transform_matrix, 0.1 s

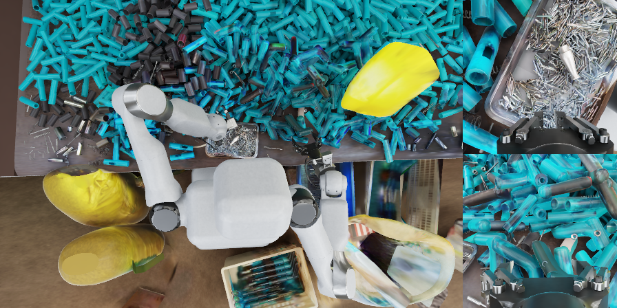R 289 -328 136, 77 21 -61, 26 -97 -2, 88. L 295 58 58, 0 0 -100, -93 -37 0, 16. Camera 59 11 1407, 12 -1 -99, -5 -100 1
right matrix: 0.588 0.258 0.767 0.289 0.143 -0.966 0.215 -0.328 0.796 -0.017 -0.605 0.136; gripper: 0.088
left matrix: 0.372 -0.928 0.002 0.295 -0.928 -0.372 0.004 0.058 -0.003 -0.003 -1.000 0.058; gripper: 0.016

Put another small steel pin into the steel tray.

left matrix: 0.308 -0.951 0.001 0.285 -0.951 -0.308 0.004 0.100 -0.003 -0.002 -1.000 0.079
